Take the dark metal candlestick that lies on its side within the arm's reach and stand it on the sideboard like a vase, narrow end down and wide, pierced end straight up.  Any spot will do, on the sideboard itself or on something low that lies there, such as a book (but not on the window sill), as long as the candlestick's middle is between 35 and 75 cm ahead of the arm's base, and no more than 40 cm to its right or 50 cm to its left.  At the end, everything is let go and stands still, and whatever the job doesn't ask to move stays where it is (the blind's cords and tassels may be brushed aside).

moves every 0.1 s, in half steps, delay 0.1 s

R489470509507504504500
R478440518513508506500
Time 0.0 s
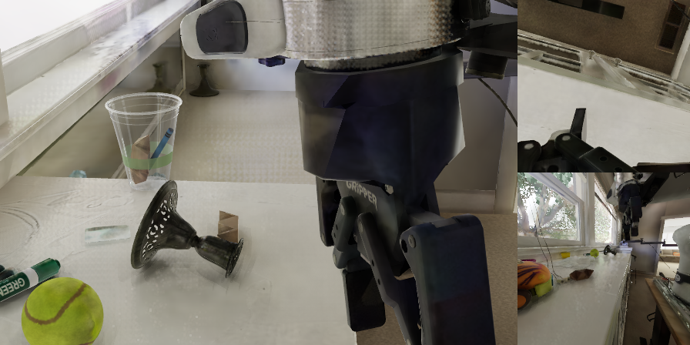C521 R517560327511599492522490403088e622472366

R458408535522514509500
R448386547530518511500
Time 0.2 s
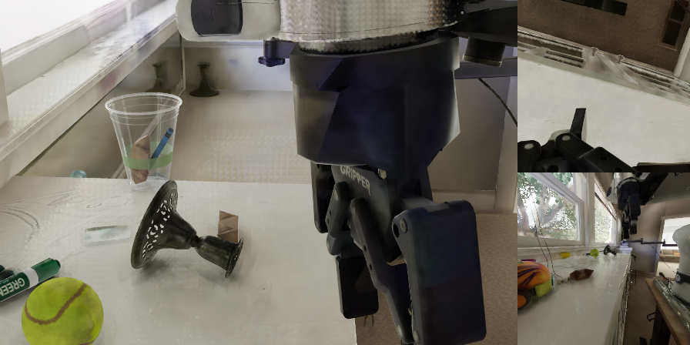C521 R515557328510599494521493402088e622472366

R434384559534520512500
R422390564534522511500
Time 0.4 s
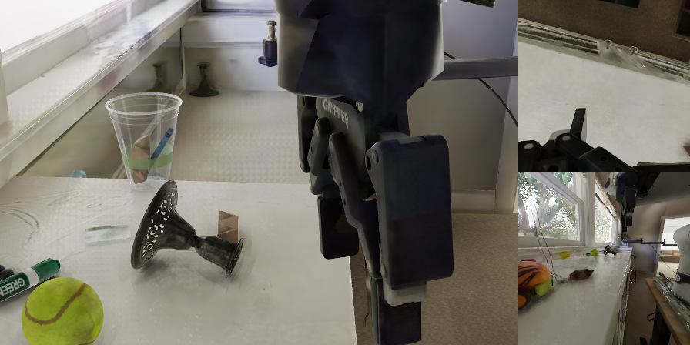C521 R510547332504600503516502401088e621472364

R420414563531520507500
R421436559529518502500
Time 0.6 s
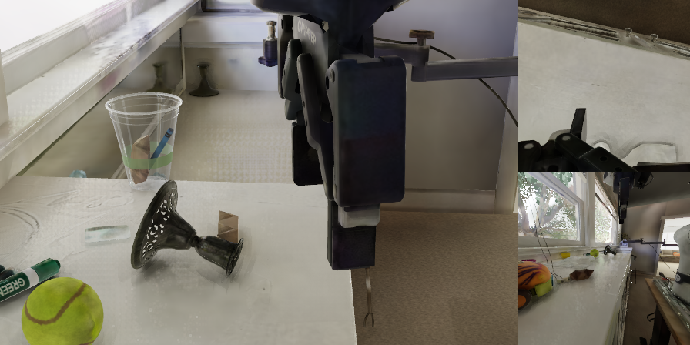C521 R506541336501600508512508401088e620471363

R430454552525516501500
R447468538519514500500
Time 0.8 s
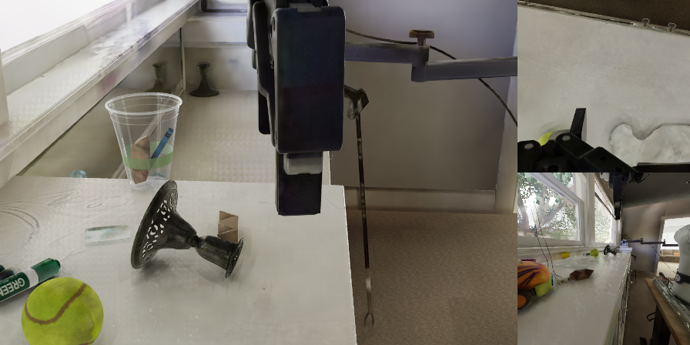C521 R501536340499599514508514401088e616470362

R457474531515512498500
R465476527513510498500
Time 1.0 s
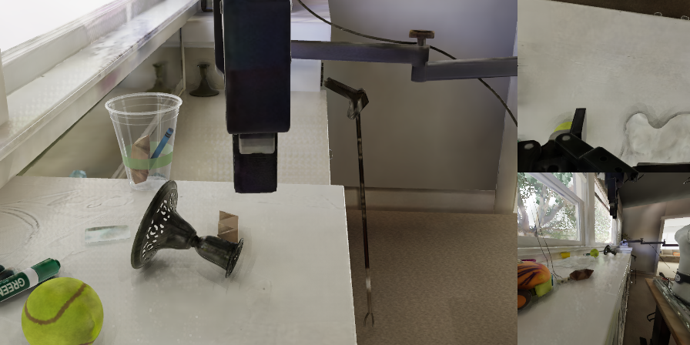C521 R497534343499598518505518402088e612469361

R469478526513508500500
R474480523513508500500
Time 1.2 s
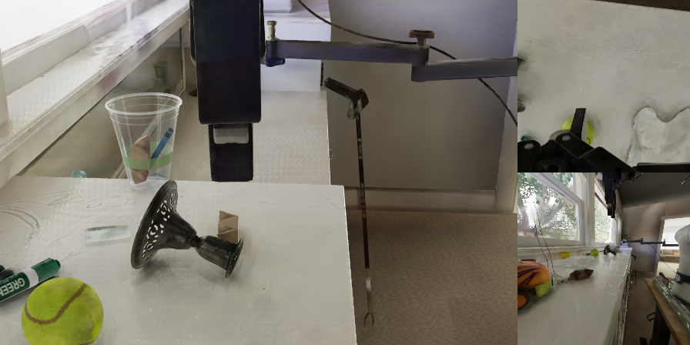C521 R494533345499598521503521402088e609469360

R479484521511506499500
R482486518511506499500
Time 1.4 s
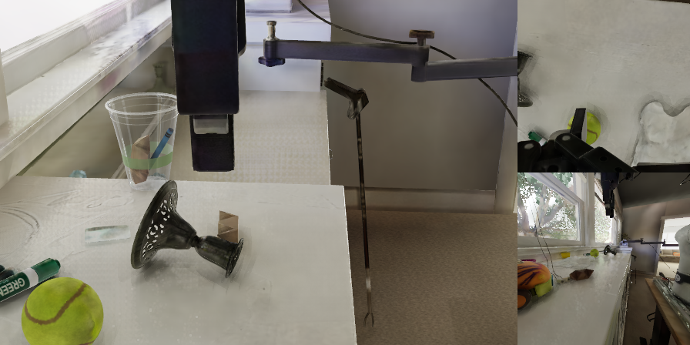C521 R492532347499597522502522403088e608468360

R484486518509506499500
R485486516509506499500
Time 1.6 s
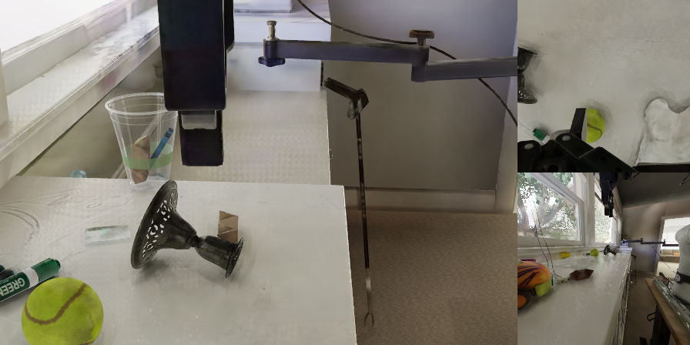C521 R491532347499597523502523403088e607468360

R485486516509506499500
R488488513507506498500
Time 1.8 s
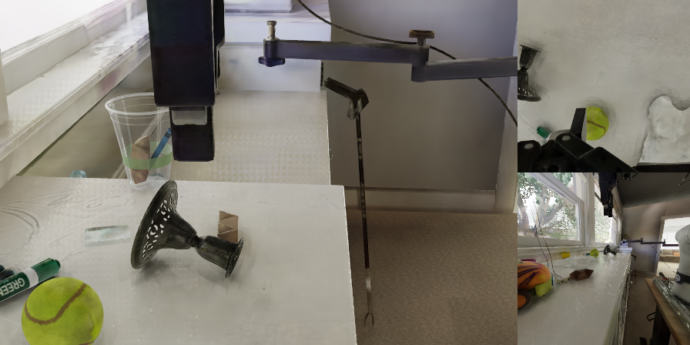C521 R490531348499597524501524403088e606468360

R493490510507504498500
R496492507507504498500
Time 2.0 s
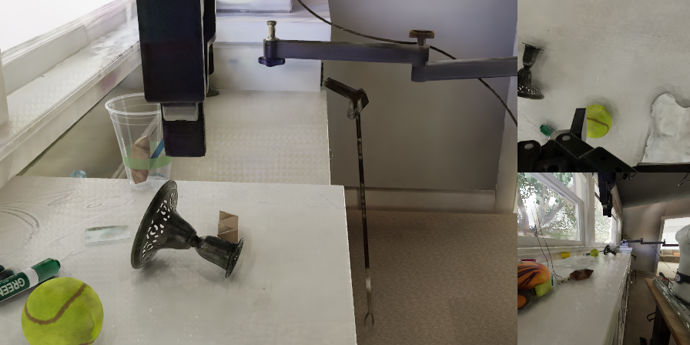C521 R489531349499597525501525403088e605468360

R498492506505504497500
R500492506505504497500
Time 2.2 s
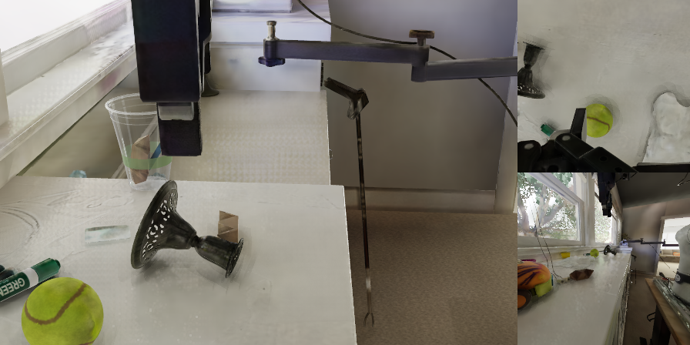C521 R488531349499597525501525403088e604468359

R500492506
R500494506
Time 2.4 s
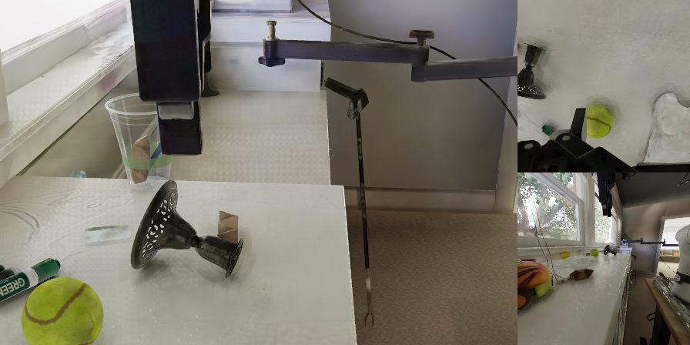C521 R489530349500596526500526404088e604468359

R499496502
hold
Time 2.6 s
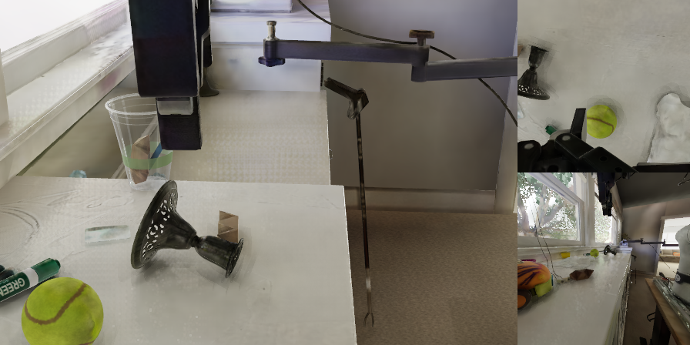C521 R489530350500596527500527404088e604468359

hold
hold
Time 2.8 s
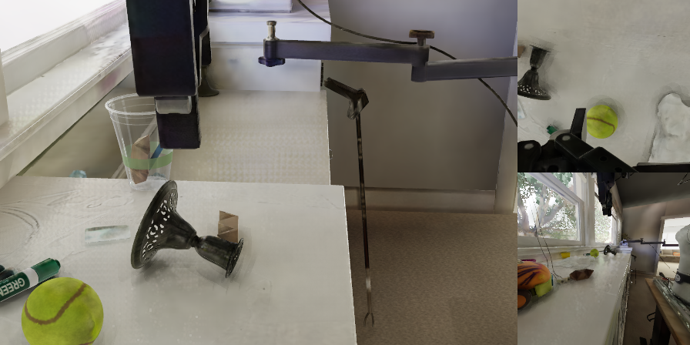C521 R488530350501596527499527404088e603468359

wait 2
R498510529498502499500
R494520555497504497500
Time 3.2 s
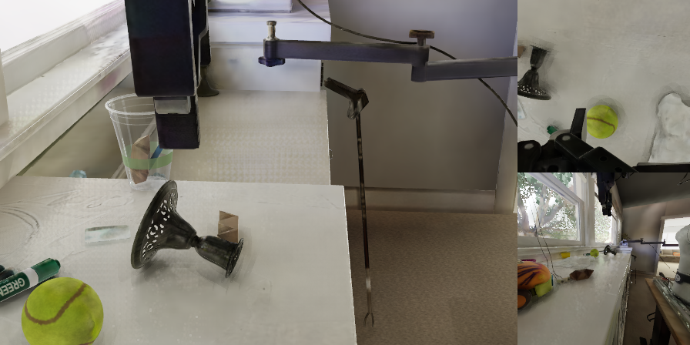C521 R488530350501596528499528404088e603468359

R491532579493506496500
R488540593492504493500
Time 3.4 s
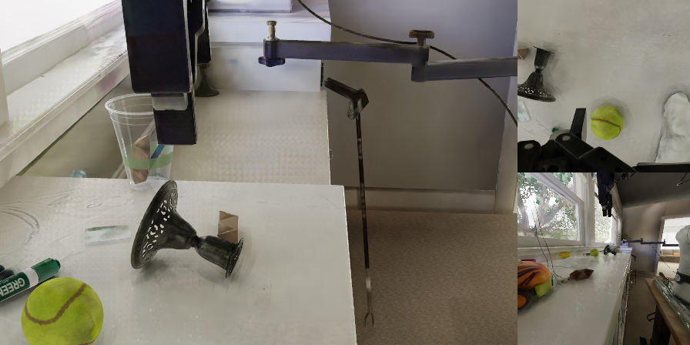C521 R488530353502596527497527404088e602468359

R486544592491502495500
R485546590489502495500
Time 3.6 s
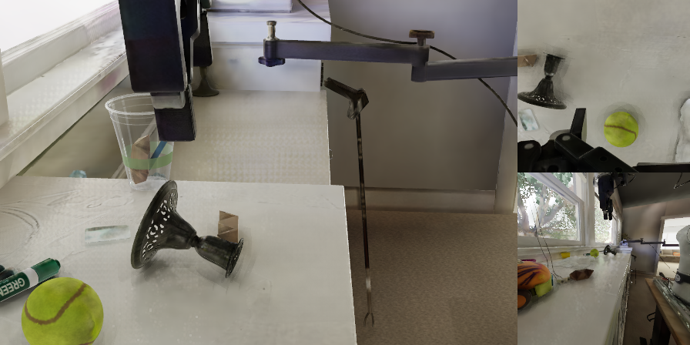C521 R488533361506596526494526404088e601468360

R484546585489502496500
R485546583489502496500
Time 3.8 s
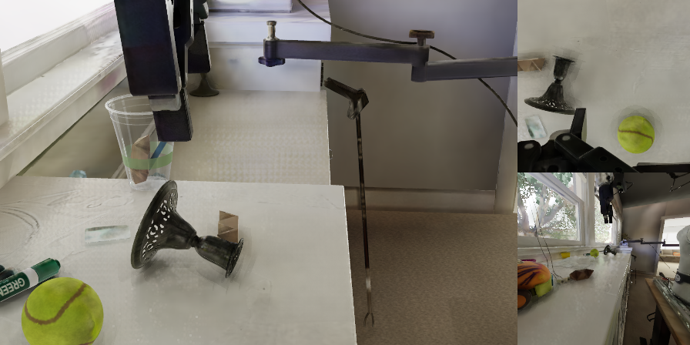C521 R487535368508597524493524403088e599468361

R485548583489502496500
R485550583487502496500
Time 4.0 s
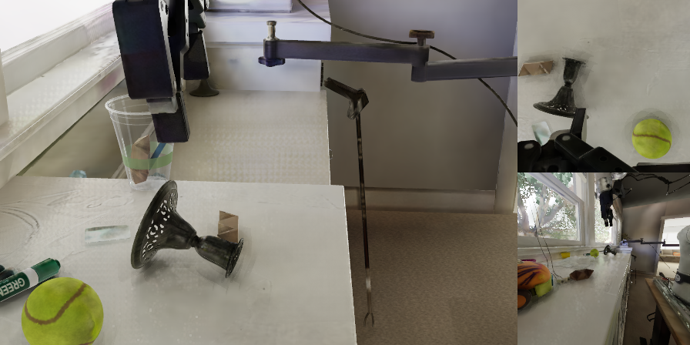C521 R486538374510597522491523403088e597467361

R486550581487502496500
R486552579485504495500
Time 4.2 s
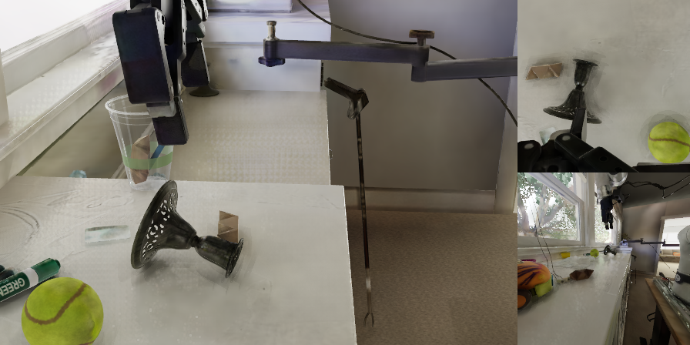C521 R485541381513597520489521403088e595467362

R485552577483506495500
R483552574482508497500
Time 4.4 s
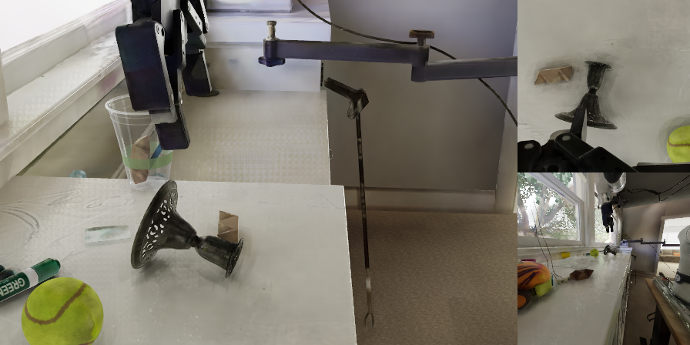C521 R485545388516597518487520403088e592467364

R481554569478510495500
R480554559476510495500
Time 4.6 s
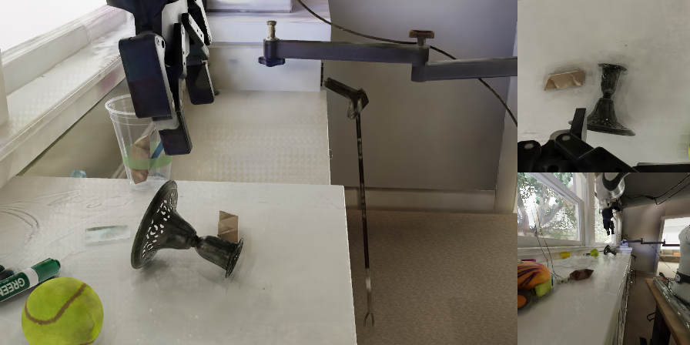C521 R486549396519597514484517403088e588468365

R481550549478510495500
R480542538480508498500
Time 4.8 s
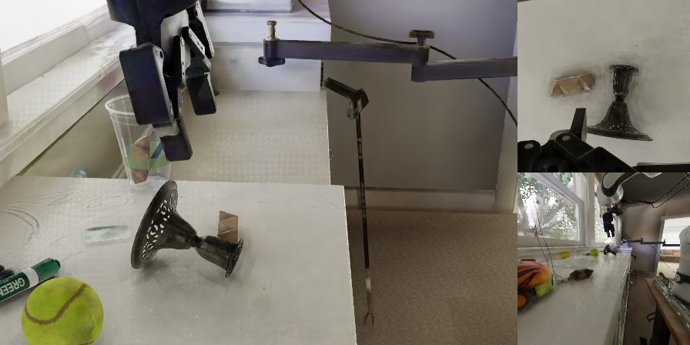C521 R485552400522597510481514403088e585468367

R481530521484504499500
R484526512483504501500
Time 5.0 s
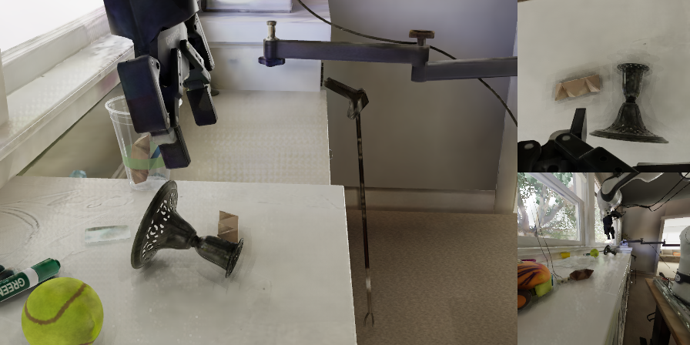C521 R485556404524597507479512403088e581469368

R489524503483506501500
R494522500483506501500
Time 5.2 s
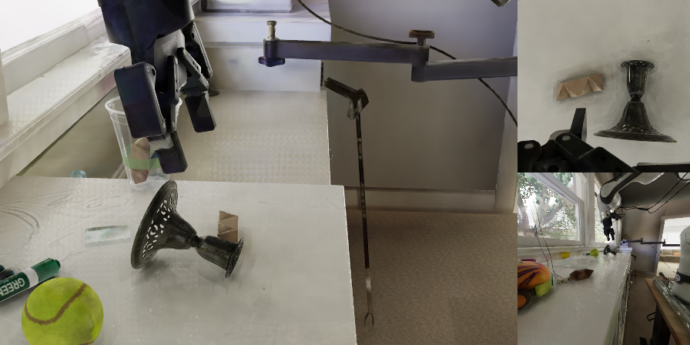C521 R484558406525597504477510403088e579469369

R496522501484506499500
R496520501484504499500
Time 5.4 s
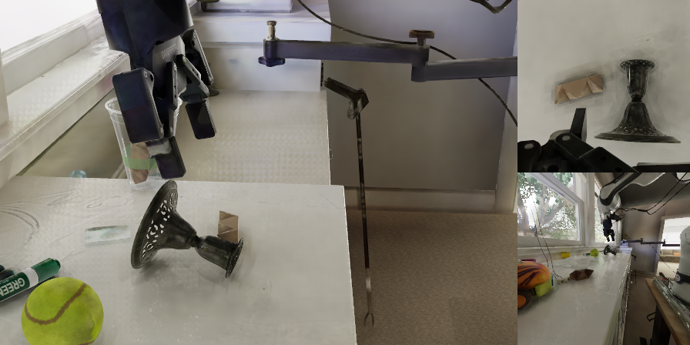C521 R484559406526597502475508404088e578469370

R496518499484504499500
R496518499484504499500
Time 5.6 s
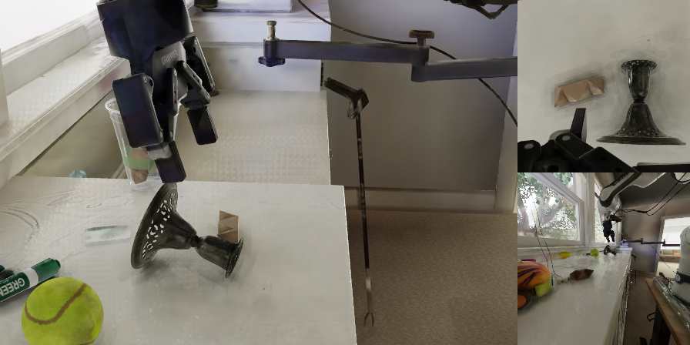C521 R484561407527596499473506404088e576470370

R497514497485504500500
R497508495487502502500
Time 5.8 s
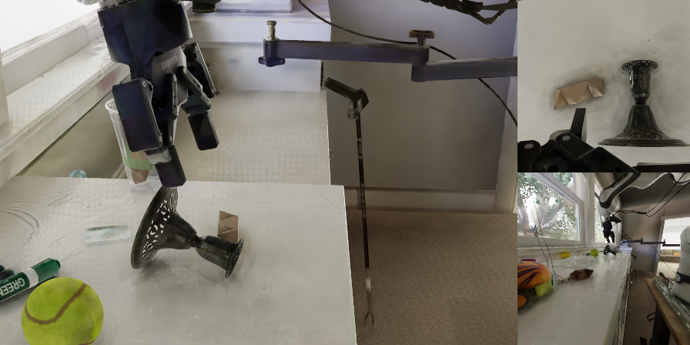C521 R484562408528596497472505404088e575470371

R496504493489500503500
R497500491491498503500
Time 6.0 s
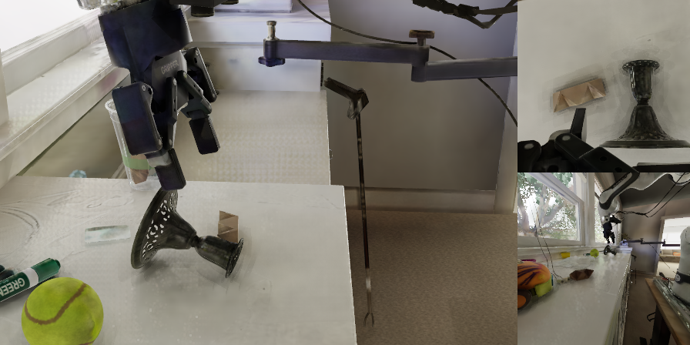C521 R484563408528596496471504404088e574470371

R497498491491498503500
R497498491491498503500
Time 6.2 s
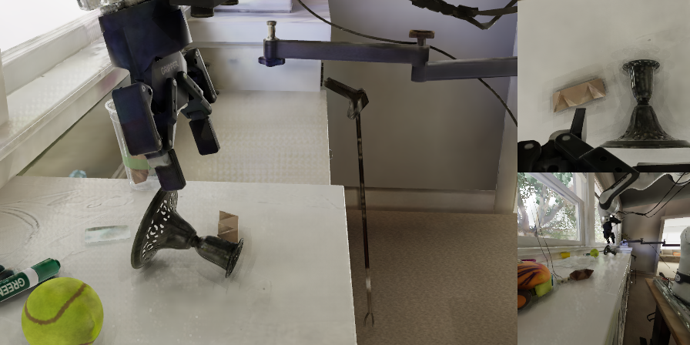C521 R484563408528596495471504404088e574470371

R498498493493500502500
R499500496
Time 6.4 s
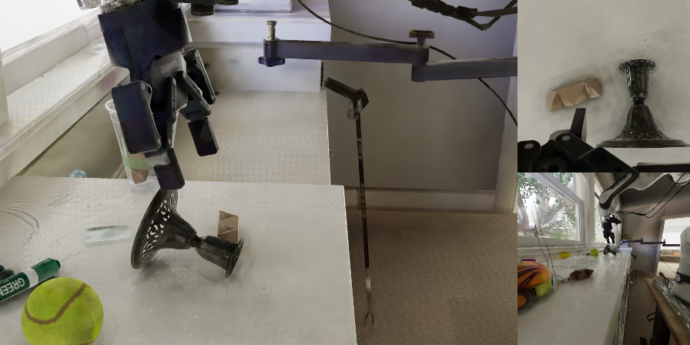C521 R484563407527596493471501404088e574470371

hold
hold
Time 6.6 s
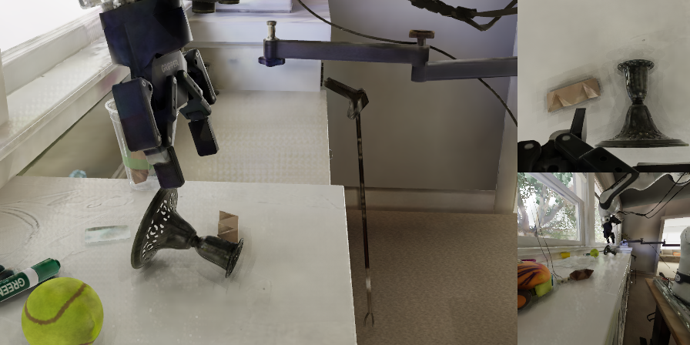C521 R484563407527596492471500404088e574470371

hold
hold
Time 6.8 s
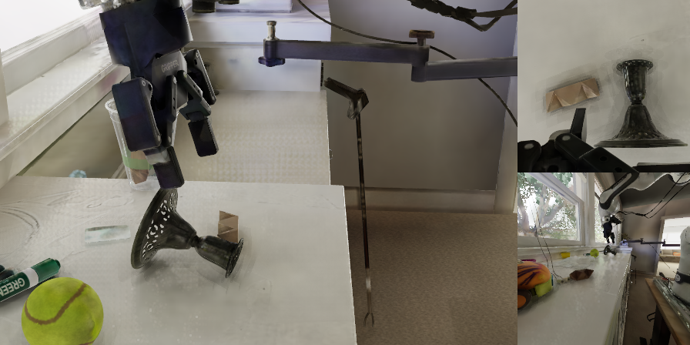C521 R484563407527596492471500404088e574470371

hold
hold
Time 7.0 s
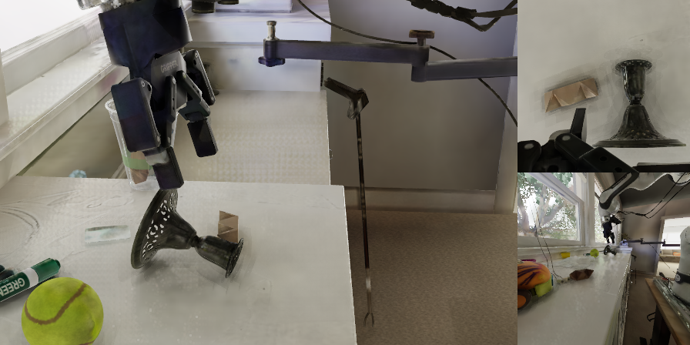C521 R484563407527596492472500404088e574470371

hold
hold
R505518497500500500490
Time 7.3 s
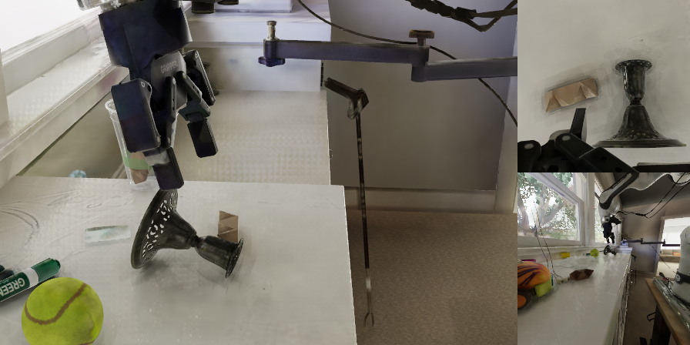C521 R484563407527596492472500404088e574471371

R509536492500500500490
R514558488500500500465
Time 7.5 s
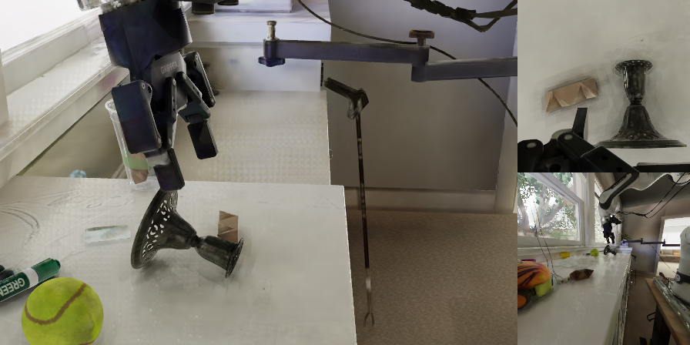C521 R484564407527596492472500404082e574471371

R517576486501498502473
R518580489501500504465
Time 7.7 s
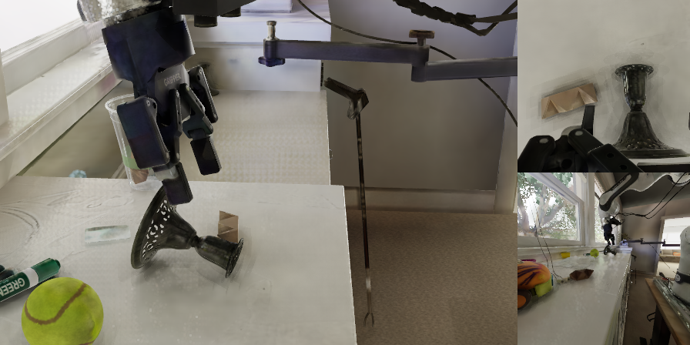C521 R485567406528596492472500404070e573471372

R520578489501500504476
R517566493501500504486
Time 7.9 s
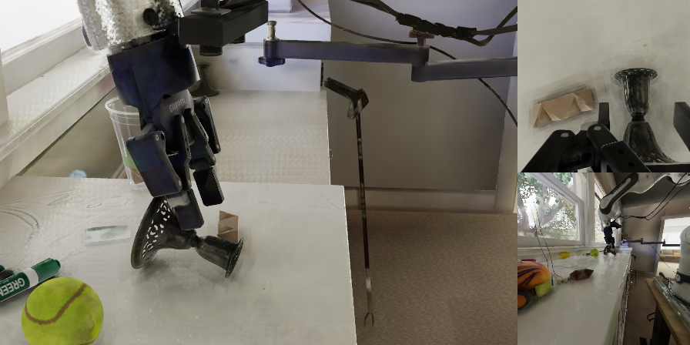C521 R487573405529595492472500404050e573471372

R514554494
R510540495
